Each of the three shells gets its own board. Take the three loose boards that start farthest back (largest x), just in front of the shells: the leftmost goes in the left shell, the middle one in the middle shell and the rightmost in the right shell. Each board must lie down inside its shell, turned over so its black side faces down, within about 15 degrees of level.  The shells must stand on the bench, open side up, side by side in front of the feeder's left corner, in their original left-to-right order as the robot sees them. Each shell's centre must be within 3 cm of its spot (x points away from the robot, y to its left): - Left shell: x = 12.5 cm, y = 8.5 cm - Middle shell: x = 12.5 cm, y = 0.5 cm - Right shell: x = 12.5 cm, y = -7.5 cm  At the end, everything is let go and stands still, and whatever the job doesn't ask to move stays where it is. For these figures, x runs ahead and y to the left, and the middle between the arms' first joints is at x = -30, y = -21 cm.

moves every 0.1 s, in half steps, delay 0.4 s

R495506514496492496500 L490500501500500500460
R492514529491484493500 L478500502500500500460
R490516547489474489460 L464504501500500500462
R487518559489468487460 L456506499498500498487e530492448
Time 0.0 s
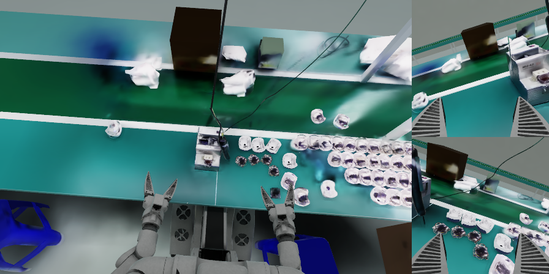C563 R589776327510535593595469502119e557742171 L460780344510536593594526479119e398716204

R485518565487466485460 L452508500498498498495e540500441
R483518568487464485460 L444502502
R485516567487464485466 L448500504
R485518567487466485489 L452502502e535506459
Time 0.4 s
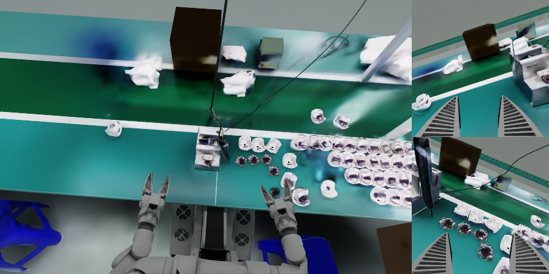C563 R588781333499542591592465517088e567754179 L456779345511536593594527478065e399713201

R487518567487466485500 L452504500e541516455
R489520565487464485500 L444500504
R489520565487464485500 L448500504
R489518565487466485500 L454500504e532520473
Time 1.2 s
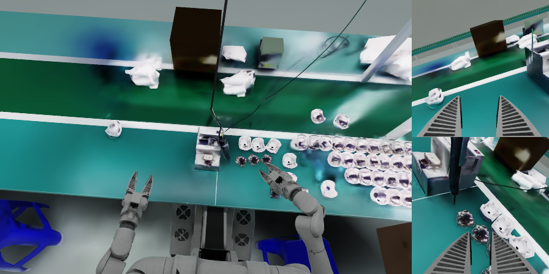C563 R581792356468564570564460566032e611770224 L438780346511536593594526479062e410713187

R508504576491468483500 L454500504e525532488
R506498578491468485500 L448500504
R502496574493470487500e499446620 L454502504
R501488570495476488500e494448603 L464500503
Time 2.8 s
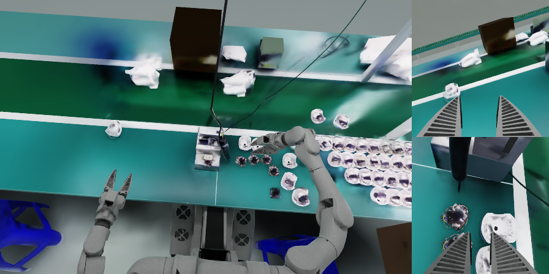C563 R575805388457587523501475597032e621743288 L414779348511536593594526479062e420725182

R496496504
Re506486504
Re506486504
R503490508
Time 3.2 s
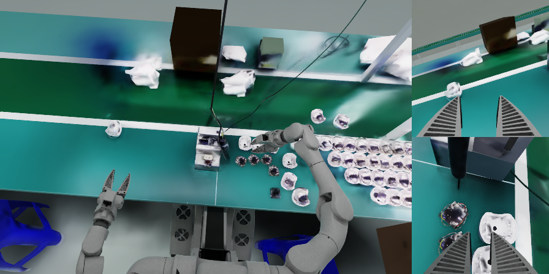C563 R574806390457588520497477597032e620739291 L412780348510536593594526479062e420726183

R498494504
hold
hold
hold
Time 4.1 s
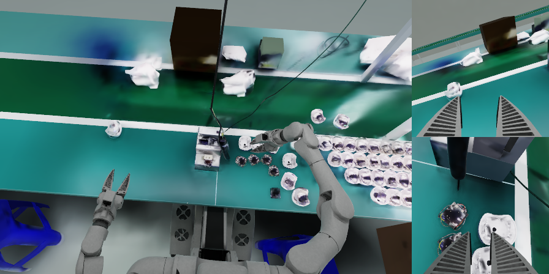C563 R574805390457588520497477597032e621738292 L412780348510536593594526479062e420726183

R473562508
R475560508e479508512
R482542503e491498511
R491512509
R495506508
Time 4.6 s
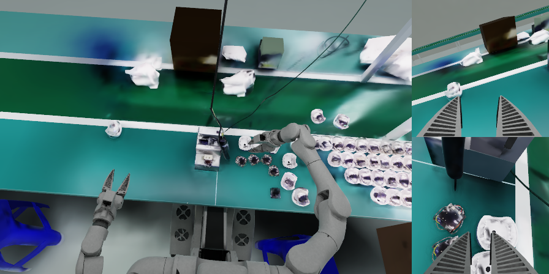C563 R571810392457588520497476597032e619739293 L412780348510536593594526479062e420726183

R494508502
R496504502
hold
hold
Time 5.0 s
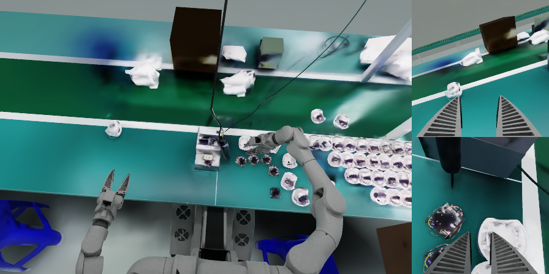C563 R569818392457588520497477597032e617740294 L412780348510536593594526479062e420726183

R500502500500502498468
R500502500500502498468
R502502500500500498486
R504502500500500498490
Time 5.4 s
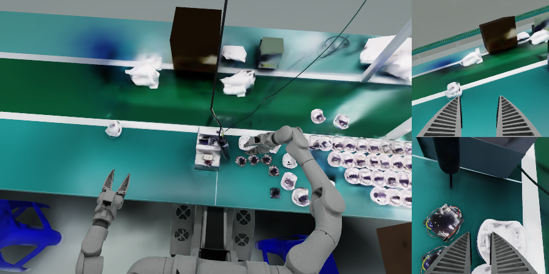C563 R568818393457588520497477597032e616740295 L412780348510536593594526479062e420726183

R504502500500500498490
R504502500500500500490
R504492500
R504480500
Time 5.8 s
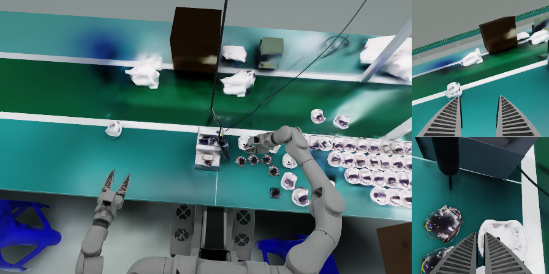C563 R567818393457588520497477597010e616740295 L412780348510536593594526479062e420726183

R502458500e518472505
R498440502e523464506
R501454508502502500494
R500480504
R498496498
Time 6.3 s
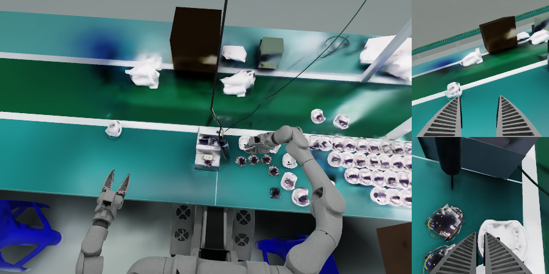C563 R568817392458589519497477597008e617739295 L412780348510536593594526479062e420726183

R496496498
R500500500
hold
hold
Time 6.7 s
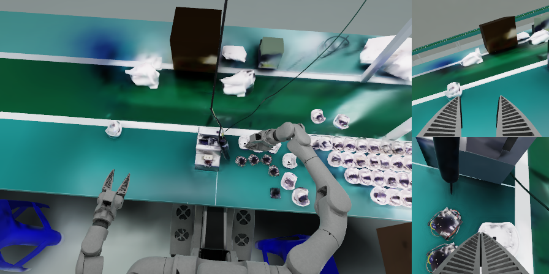C563 R568810393458589520497476597000e619735295 L412780348510536593594526479062e420726183

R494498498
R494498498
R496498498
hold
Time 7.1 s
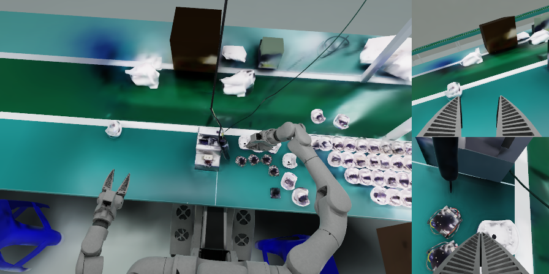C563 R569811393459589520498477597000e619735295 L412780348510536593594526479062e420726183

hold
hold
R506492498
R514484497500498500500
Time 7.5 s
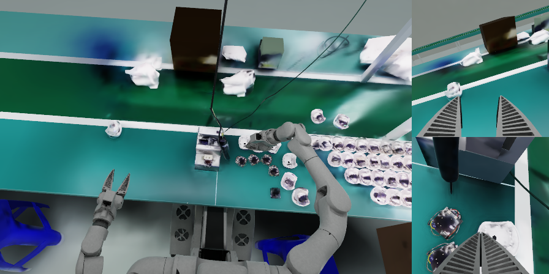C563 R569810393458589520497477597000e619735295 L412780348510536593594526479062e420726183

R526472496500496500533
R534466495502496502533
R526476502502498500524e520478496
R512490501500500500505e510482499
R505490510
R507496508
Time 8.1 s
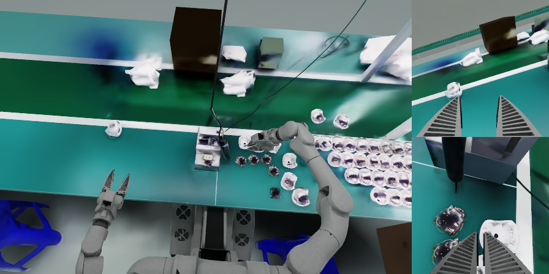C563 R571807391457589518495477597018e620734295 L412780348510536593594526479062e420726183

R504500504
hold
hold
hold
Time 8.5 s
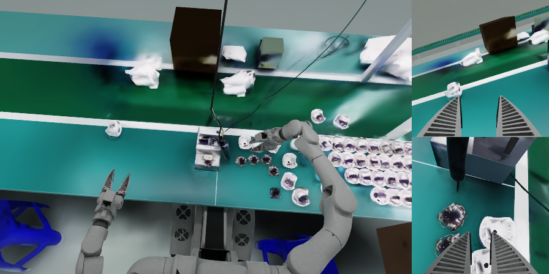C563 R573805391457588518494477597032e622731295 L412780348510536593594526479062e420726183

hold
R494524506
R489548513502496498500
R479564512
R477560510
R482542503
R488526499
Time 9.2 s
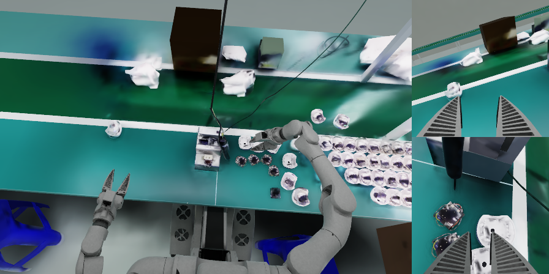C563 R573807393457588519495476597032e621732295 L412780348510536593594526479062e420726183

R494518500e495494508
R498514498e496492506
R496494506
R496494504
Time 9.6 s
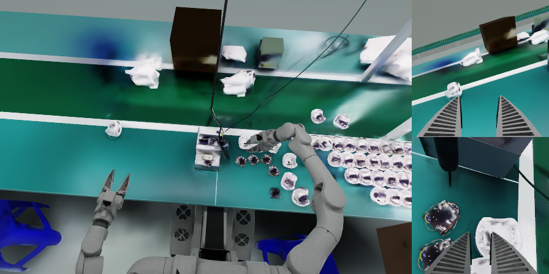C563 R570816395457588519493476597032e616735297 L412780348510536593594526479062e420726183

R496496502
R496496502500498502468
R496498502500498502468
R496498500500500500486
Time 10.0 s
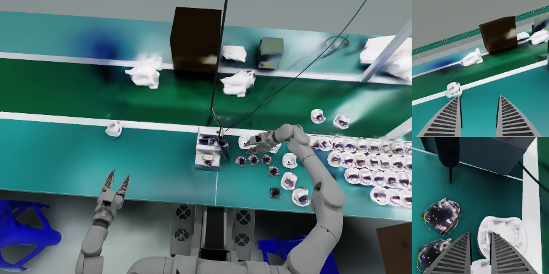C563 R570819394458589518493477597032e616735298 L412780348510536593594526479062e420726183

R498500498500500500489
R502502500498500500489
R504502500498500500489
R502492498
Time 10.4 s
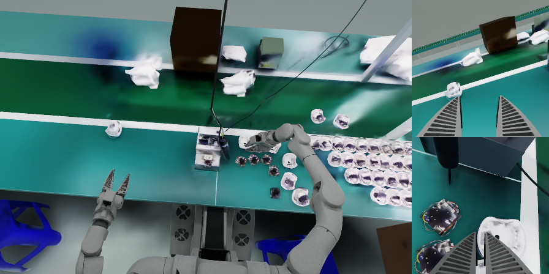C563 R569818395457588518492476597012e615735298 L412780348510536593594526479062e420726183

R502480498
R502460500
R500446502
R502462502
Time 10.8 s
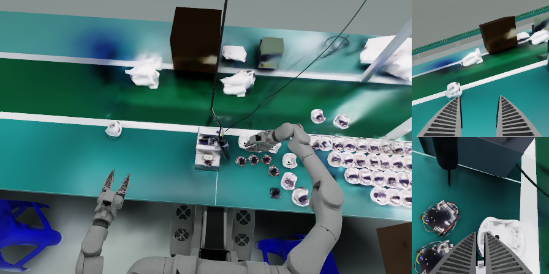C563 R569818395457588518492477597011e615735299 L412780348510536593594526479062e420726183

R502484502e512486499
Re508490499
R502496504
hold
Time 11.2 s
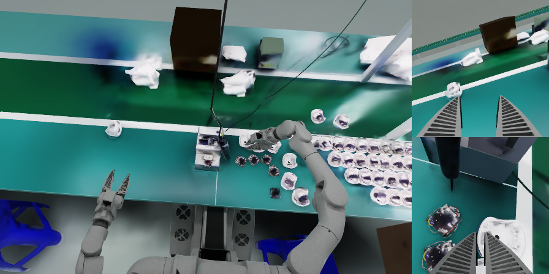C563 R569811394457589518492477597011e617732298 L412780348510536593594526479062e420726183

hold
hold
R496500474
R492500448
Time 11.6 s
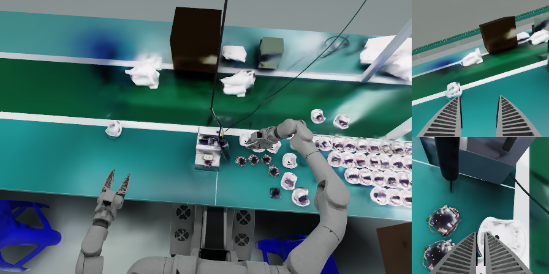C563 R569810395457588518492477597011e619730298 L412780348510536593594526479062e420726183

R495506430
R496506426
R496506428
R496506428500504498490
R496504424
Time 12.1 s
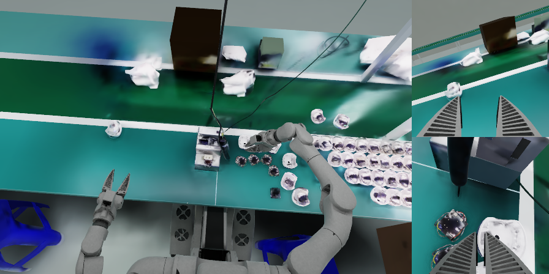C563 R567809389457588518492476597011e624730294 L412780348510536593594526479062e420726183

R496504426
R496504428
R494504426498504500490
R494504428
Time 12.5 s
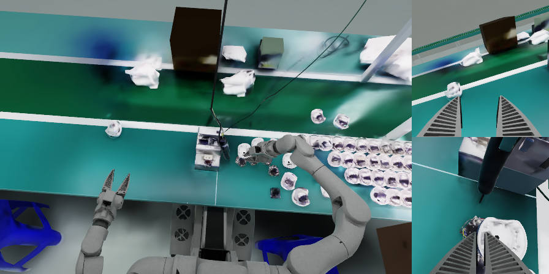C563 R565809375457588519493476597011e632729283 L412780348510536593594526479062e420726183

R490504429
R484504429
R485506431
R475506434498504500490
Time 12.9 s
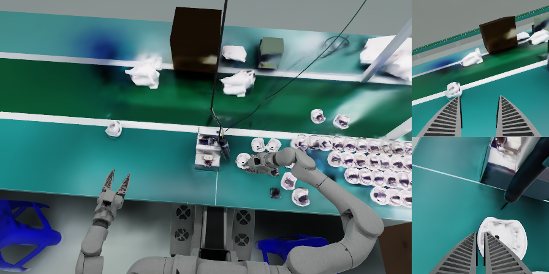C563 R563809360457588519494476597011e639727273 L412780348510536593594526479062e420726183

R465504435
R463504437e502512478
R454506449e496522494
R444516448496502498490
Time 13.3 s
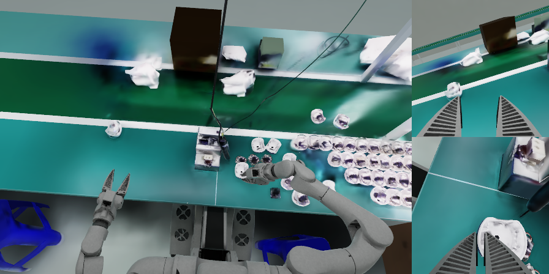C563 R559809347457588520495476597011e642725266 L412780348510536593594526479062e420726183

R437506461
R430500475500502500490
R425500486
R425498490
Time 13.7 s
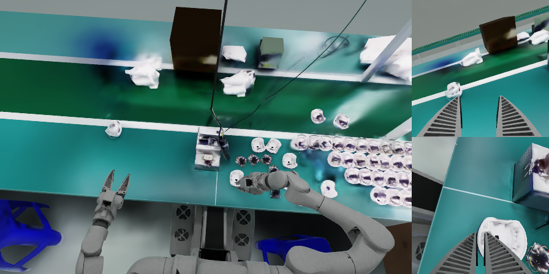C563 R551810337458589520496476597011e642727264 L412780348510536593594526479062e420726183

R425498496
R422498502500502502490e444548554
R424498506e440546551
R424504502
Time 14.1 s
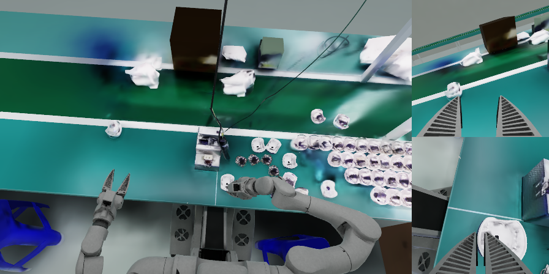C563 R538810333459589520498477597011e637733271 L412780348510536593594526479062e420726183

R422500506
R426500506
R426500506
R425500510
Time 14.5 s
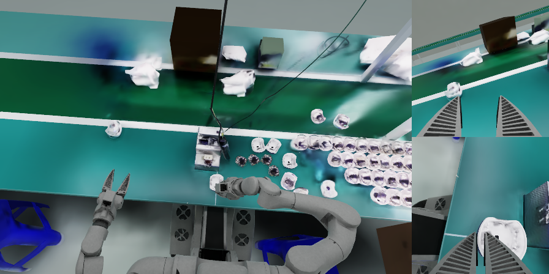C563 R524810333458589521499477597011e627741282 L412780348510536593594526479062e420726183

R427498510
R427498514
R425498516
R429496512e438472551
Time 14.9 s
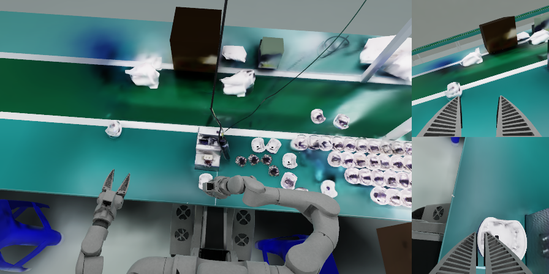C563 R510810334458589520499477597011e614747291 L412780348510536593594526479062e420726183

R429492520e435474545
R423492522
R423494514
R424498508
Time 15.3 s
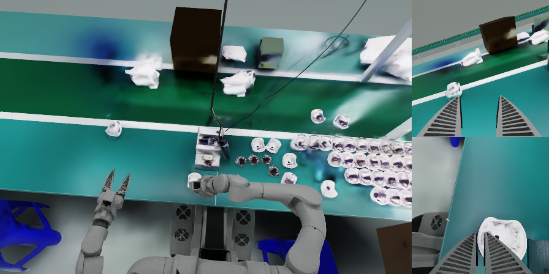C563 R495811335458589520499478597011e600748298 L412780348510536593594526479062e420726183

R427500512
R429500512e433476521
R427500512e435472519
R423494518
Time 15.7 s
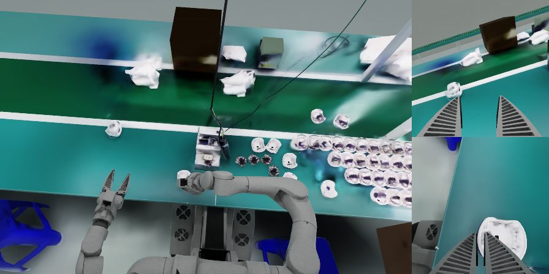C563 R481810338458588521499477597011e587745305 L412780348510536593594526479062e420726183

R425496512
R430516507
R437534511
R448534508e456488497
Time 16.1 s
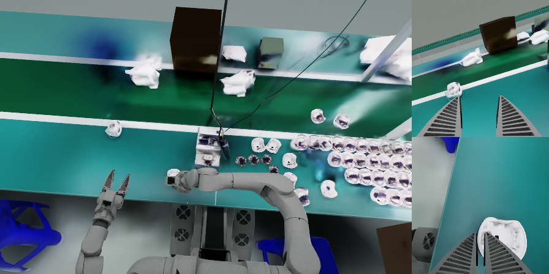C563 R468811341459589521499477597011e575742307 L412780348510536593594526479062e420726183

R470524502e478486504
R487510507
R498508504
R500508500
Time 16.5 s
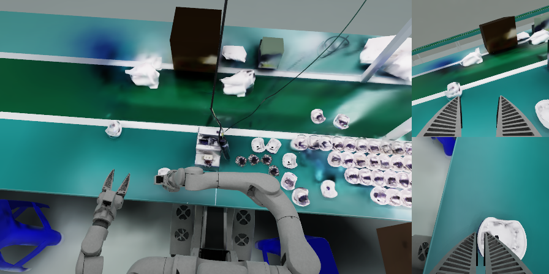C563 R456816342459589520499477597011e564741307 L412780348510536593594526479062e420726183

R502508500
R502508500e500492504
R504506500500502498517e500492504
R504504500500502498517
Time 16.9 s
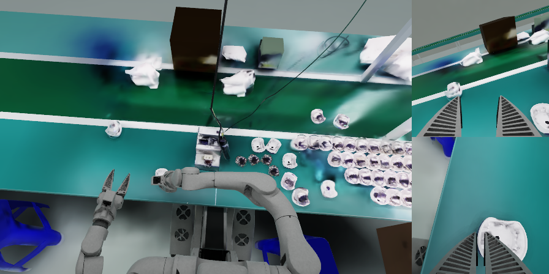C563 R453818343458588521499476597011e561739307 L412780348510536593594526479062e420726183

R506506500500500498515
R504504500
hold
hold
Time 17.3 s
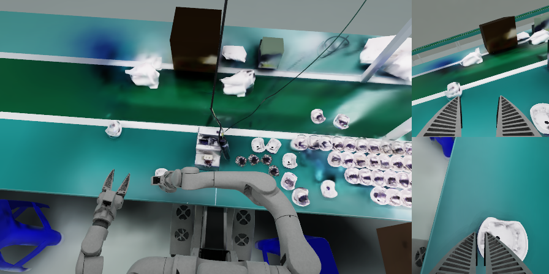C563 R452818343458588521500476597018e561738308 L412780348510536593594526479062e420726183

hold
R508484497
R514468495
R525442488
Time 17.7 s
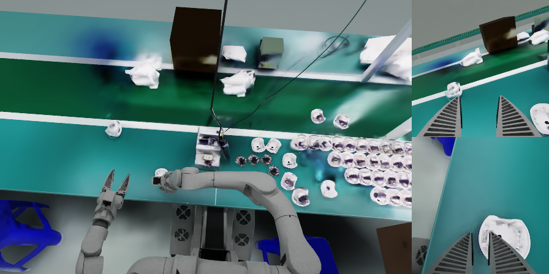C563 R453819342458589521499477597026e561738308 L412780348510536593594526479062e420726183

R535426485
R525452490e523472518
R512486497e513480511
R500496504
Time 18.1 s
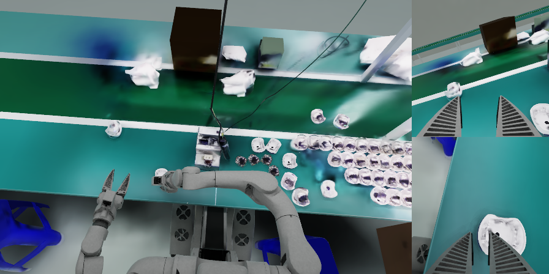C563 R455814342458588521499476597026e563737309 L412780348510536593594526479062e420726183

hold
hold
hold
hold
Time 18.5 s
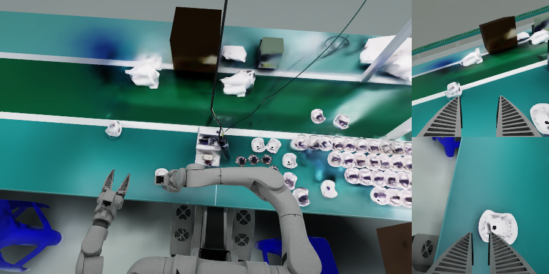C563 R459807340459589521499476597026e567733311 L412780348510536593594526479062e420726183

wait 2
R518500501
R534500503
R555500506500500500507
R567498505500498500507e571470515
R575500504e579460516
R574490520
R573492516502500498500
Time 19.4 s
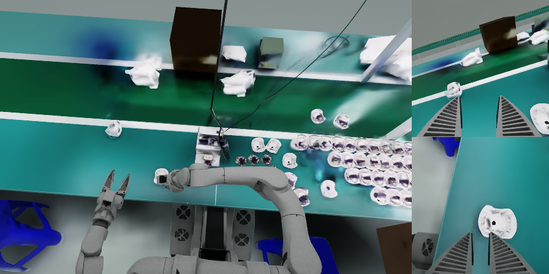C563 R463807341458588521499476597028e571733312 L412780348510536593594526479062e420726183

R575498508
R573496510
R573496512e573464490
R573496512e573460486
